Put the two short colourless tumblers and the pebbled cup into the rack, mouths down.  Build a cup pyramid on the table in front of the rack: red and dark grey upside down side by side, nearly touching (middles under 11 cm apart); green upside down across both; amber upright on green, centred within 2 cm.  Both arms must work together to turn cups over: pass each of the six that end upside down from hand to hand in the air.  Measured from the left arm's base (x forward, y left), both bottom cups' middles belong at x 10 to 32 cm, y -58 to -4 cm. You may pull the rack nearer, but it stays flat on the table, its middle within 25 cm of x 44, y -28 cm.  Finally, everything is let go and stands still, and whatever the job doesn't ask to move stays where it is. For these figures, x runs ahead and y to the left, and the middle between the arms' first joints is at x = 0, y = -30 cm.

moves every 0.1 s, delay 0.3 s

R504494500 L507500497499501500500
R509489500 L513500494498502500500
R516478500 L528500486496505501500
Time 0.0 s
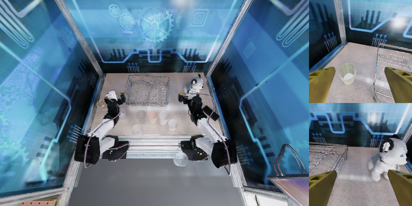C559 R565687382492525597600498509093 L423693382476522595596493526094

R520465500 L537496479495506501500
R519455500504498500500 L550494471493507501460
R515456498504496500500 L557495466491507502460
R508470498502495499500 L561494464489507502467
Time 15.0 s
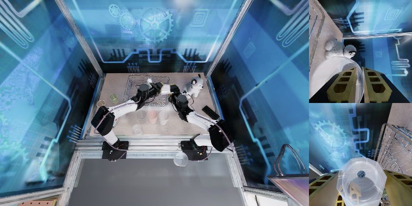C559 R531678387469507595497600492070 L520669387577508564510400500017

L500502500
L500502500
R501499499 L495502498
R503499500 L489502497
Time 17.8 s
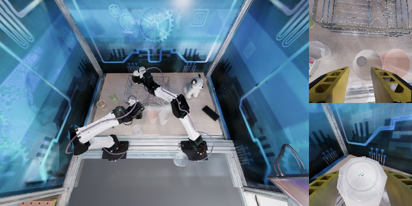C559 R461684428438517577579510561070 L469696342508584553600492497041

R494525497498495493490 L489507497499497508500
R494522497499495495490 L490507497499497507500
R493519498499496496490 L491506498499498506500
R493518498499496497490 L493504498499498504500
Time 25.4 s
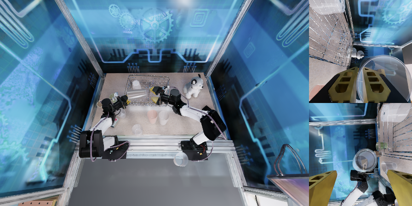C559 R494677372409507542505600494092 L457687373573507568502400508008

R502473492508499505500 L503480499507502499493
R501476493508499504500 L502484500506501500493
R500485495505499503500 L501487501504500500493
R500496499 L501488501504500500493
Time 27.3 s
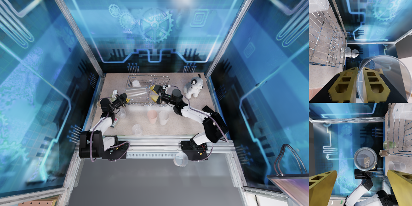C559 R494670370408499539499600500092 L458681373574500567500400500008

R471494512496499503500
R466489512499500503500
R464490511
R472492513499503502500
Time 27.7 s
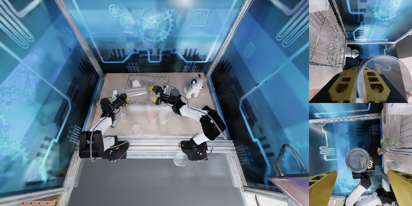C559 R490674371407502536500600494092 L458681373574500567500400500008

R480494515499505502500
R489494513499505502500
R493494512499505502500
R496494511499504502500
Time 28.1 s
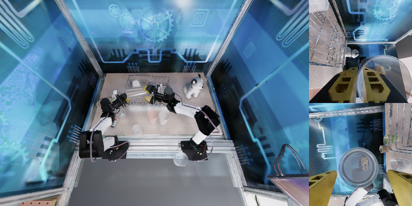C559 R480673372405502532500600495092 L458680373574500567500400500008

R496493510499504502500
R496493509499504502500
R496493509499504502500
R497494507499503502500
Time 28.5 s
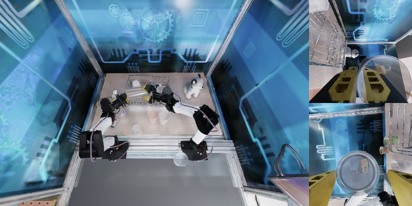C559 R480674372406502533500600494092 L458680373574500567500400500008

R499498505
R500500502
hold
hold
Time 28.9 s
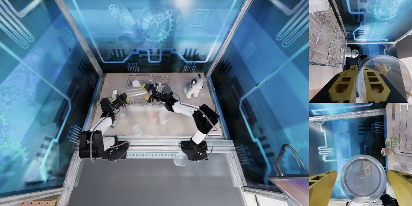C559 R479672374407500536498600494092 L458680373574500567500400500008

hold
hold
R500499499501499500460
R500499499501500500460
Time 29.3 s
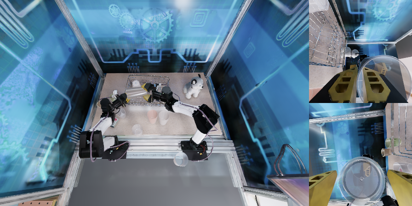C559 R479672375407501537498600493092 L458680373574500567500400500008

R500499499501500500460
R500499499501500500460
R500499499501500500460
R500499499501500500460
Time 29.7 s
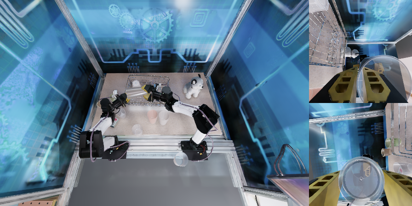C559 R479672375407501537498600493065 L458680373574500567500400500008

L500501500499500500535
L500500500500500500535
L500501500499500500524
L500503499
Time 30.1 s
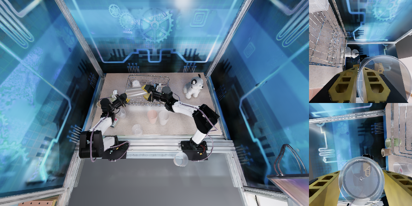C559 R479672375407501537498600493066 L458680373574500567500400500017

L500504499
L500504500
R502499502 L495505497
R504499502 L489505495
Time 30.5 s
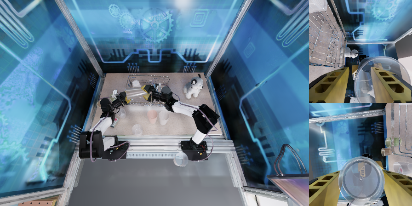C559 R478672374407501536498600493066 L458679373574499567500400499041

R506500501501499499490 L476505490
R507502500502498497490 L465506486
R506506496505496492490 L459509483497502500540
R505510494507495487490 L459512480495505500540
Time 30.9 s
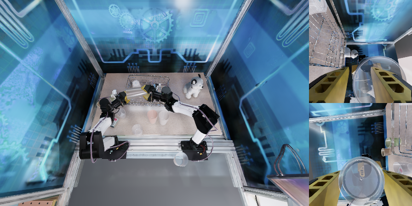C559 R478672374407501536498600494066 L454678372573498568500400497041

R500515488511491480490 L468513481494507499533
R496514483515488475490 L476512484495508498513
R493511479519486472490 L490511489495508498507
R492513476521484469490 L497508493496507498500
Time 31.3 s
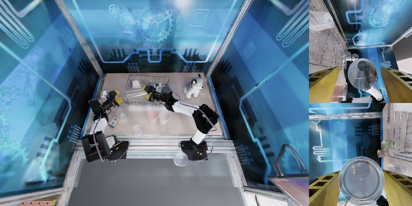C559 R479678374407509536510600499066 L438677369570499572502400496086

R491518472520483467490 L502505495497505498500
R491522472520484465490 L501504498497503498500
R494527476520486464490 L499504499497502498500
R496533480520487463490 L499505500497501498500
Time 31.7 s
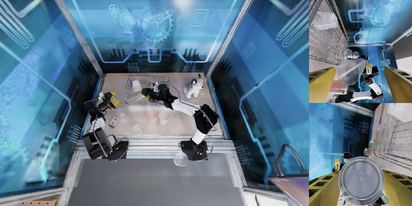C559 R476681371408529528535591521066 L435679367574500568502400498092

R497540482519488461490 L498504501497501498500
R498545483518489460490 L499503501
R500545483517489460490
R502541484518489460490
